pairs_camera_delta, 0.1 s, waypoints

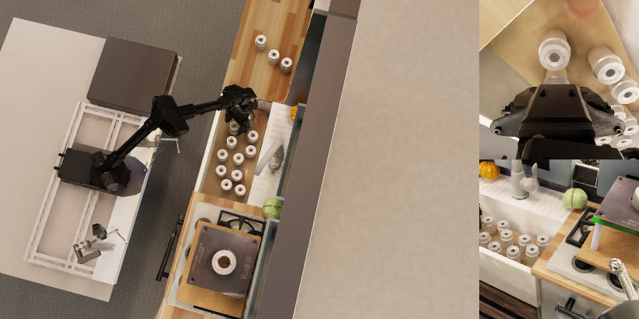R -14 -106 1331, -26 45 85, 64 74 -20, 47. Camera 1241, 0 -21 -98

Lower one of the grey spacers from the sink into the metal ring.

position x=-1 y=+2 z=+8 rotation rx=-0.1 ry=-0.7 rz=-0.4 grip=+1
